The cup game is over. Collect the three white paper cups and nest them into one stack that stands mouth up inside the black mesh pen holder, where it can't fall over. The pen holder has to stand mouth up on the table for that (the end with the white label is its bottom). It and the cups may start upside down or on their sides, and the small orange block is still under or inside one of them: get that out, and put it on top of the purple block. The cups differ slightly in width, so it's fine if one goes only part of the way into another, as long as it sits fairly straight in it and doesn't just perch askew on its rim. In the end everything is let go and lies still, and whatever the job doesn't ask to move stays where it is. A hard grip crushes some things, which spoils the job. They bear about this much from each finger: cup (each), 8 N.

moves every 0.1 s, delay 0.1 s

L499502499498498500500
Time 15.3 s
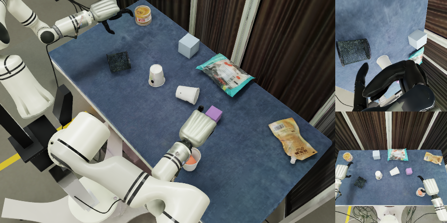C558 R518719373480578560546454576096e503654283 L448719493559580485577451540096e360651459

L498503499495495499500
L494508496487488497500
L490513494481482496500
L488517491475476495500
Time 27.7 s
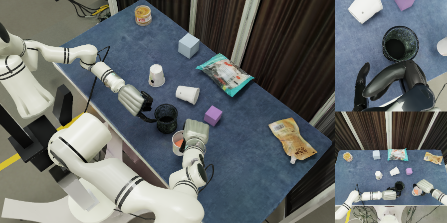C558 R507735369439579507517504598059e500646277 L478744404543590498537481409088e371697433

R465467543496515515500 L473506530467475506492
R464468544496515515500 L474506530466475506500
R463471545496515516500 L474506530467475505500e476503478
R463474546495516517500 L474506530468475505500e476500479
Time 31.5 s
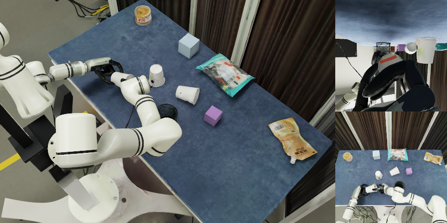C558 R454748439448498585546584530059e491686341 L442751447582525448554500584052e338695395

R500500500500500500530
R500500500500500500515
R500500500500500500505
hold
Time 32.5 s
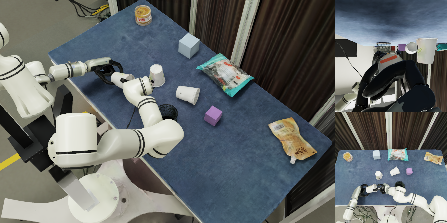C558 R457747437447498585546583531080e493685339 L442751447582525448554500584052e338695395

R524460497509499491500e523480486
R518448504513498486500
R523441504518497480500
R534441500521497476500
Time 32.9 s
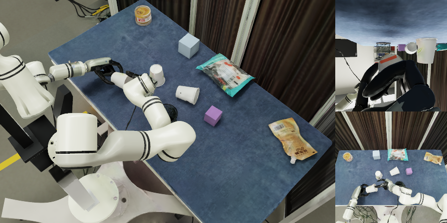C558 R465729436445493583557570543080e500679332 L442751447582525448554500584052e338695395

R550465486522497475500
R558488474522497475500
R561513465518498479500
R554521465517497482500e456533434
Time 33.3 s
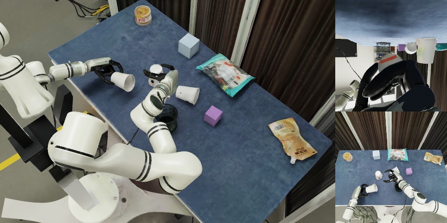C558 R486717429438489578572530562080e500681311 L442751447582525448554500584052e338695395

R549527466513499486500e455529456
R545521471513500491500
R529514482508499494500
R516508489505500497500
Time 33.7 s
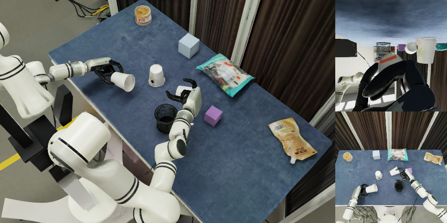C558 R506728416434489574574504567080e487690294 L442751447582525448554500584052e338695395

R504501497503499498500
R503501498
hold
hold
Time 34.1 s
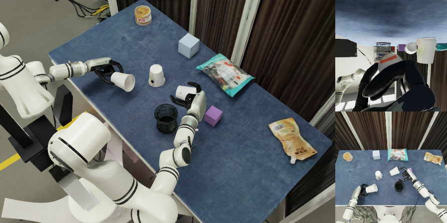C558 R508729415433488573574500567081e486691294 L442751447582525448554500584052e338695396

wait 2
L501500500501501501500
L501500500503502501500
L505498500509506500500
L507497501513510500500
L510496500516513501500
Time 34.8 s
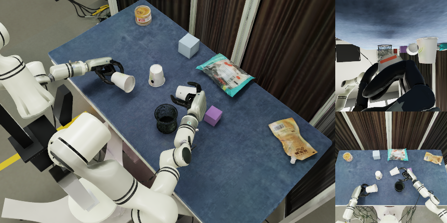C558 R508729415433488573574500567081e486691294 L443751447578530446559493581052e338696396

L511496500520515502500
L512495500521516501500
L512495499520516501500
L512495498521517501500
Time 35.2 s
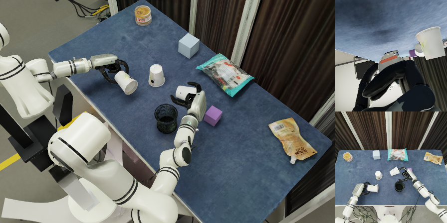C558 R508729415433488573574500567081e486691294 L447749447565548441575474561052e340697402

L512495498521517501500
L512494498521516501500e508502516
L512494497521516501500
L512495496521516501500
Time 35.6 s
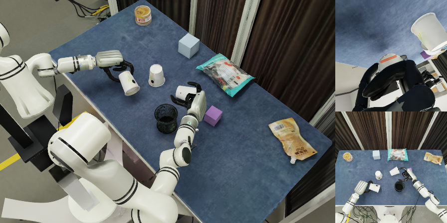C558 R508729415433488573574500567081e486691294 L452747446550567445587461532052e343697409

L512495495521516502500
L511494493521514503500
L510494492522512503500
L509494488523508504500
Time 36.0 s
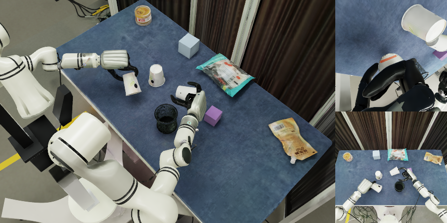C558 R508729415433488573574500567081e486691294 L456745443537584460591459500052e344697414

L508494486524505505500
L506494483525503505500e492497493
L504495483525501506500e493498490
L503496480523500506500
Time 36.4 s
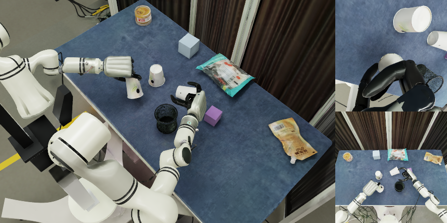C558 R508729415433488573574500567081e486691294 L459743438529595491593470479052e342696412

L505494483525500505500
L505495483521500504500
L504496486518500504500
L502498491511500503500
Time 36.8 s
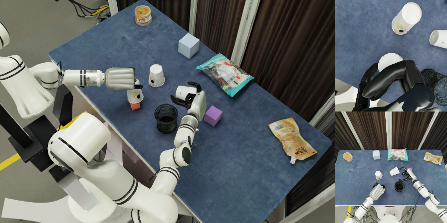C558 R508729415433488573574500567081e486691294 L461742431521595524595486471052e342697407

L502498495505500501500
L502498499
hold
hold
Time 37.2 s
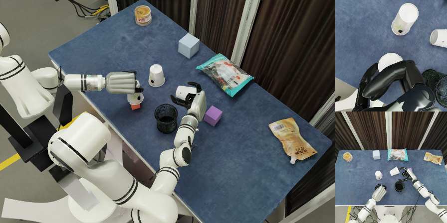C558 R508729415433488573574500567081e486691294 L461741429520593531595490470052e342698407

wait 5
L500496500
L500492500
L502485502497498498500
L504481504493497497500
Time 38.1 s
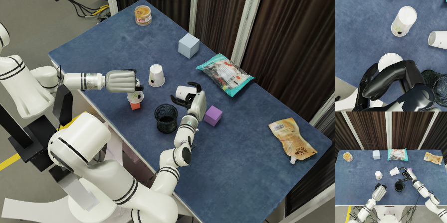C558 R508729415433488573574500567081e486690294 L462738429520593530595489471052e343697409

R495503504497498501500 L511483509485493493500e506502509
R490505507493497502500 L516487514478488489500
R476511517484492505500 L520488518473485486500
R466518524477488508500 L522488519471484484500
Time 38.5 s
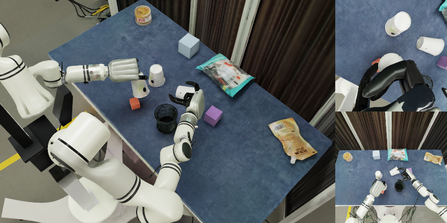C558 R505730417431492572571508570081e492686298 L467732433530595509595472489052e346699411

R461520527474485508500e553441567 L523488521470483484500
R462522526473486507500e536428590 L523488521470483484500e522505522
R473515520480492508500e518437581 L520488521477485487500
R485508512488494503500e501452562 L517490518482488490500
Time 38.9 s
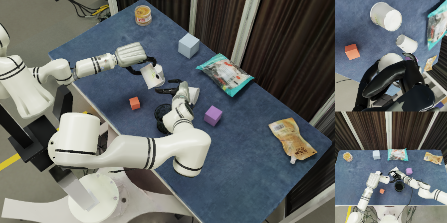C558 R490738428419504558555540574081e510664322 L476727440553581476584454529052e354703410

R496507502494497501500 L512494511487492493500e514499519
R498503500 L507497507493496496500e508498515
R500502499 L502500503497499499500
L500501502
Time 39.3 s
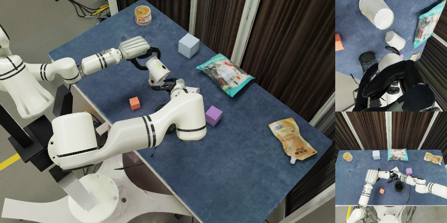C558 R488739430416508554551546573081e510652336 L481724444563571469576453545052e359703417

hold
hold
hold
R501498500
R503494501499501500500
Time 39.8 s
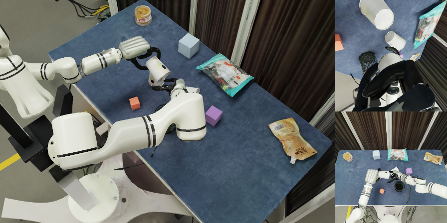C558 R488739430416508554551546572081e510652337 L481724444563571469576453545052e359703417

R504488504
R504484507
R504483508
R504482508
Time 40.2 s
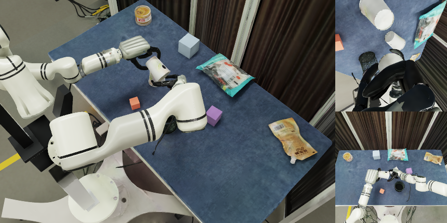C558 R489734432417508555552547572081e509646340 L481724444563571469576453545052e359703417

R503487506
R502492505
R501497502500500499473
R502498501500500499473
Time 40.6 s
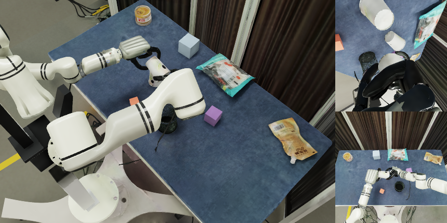C558 R490730434417508555552547572077e508639344 L481724444563571469576453545052e359703417

R501500499500500500490
hold
hold
hold
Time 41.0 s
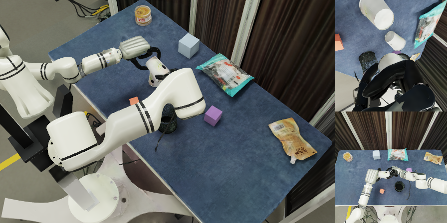C558 R490729434417508555552547572060e508639344 L481724444563571468576453545052e359703417

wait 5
L499500501501499500526
L499500501501499500526
L500501499499500500513
L501500497
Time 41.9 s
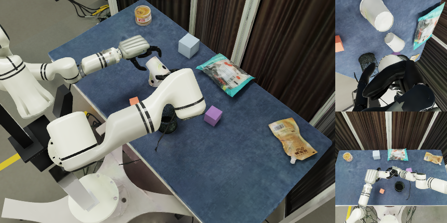C558 R491729434417508555552546572060e508639343 L480724445563571470575453546068e359703417

L501499498
hold
hold
R502501498 L497498503
R504502496 L494496506
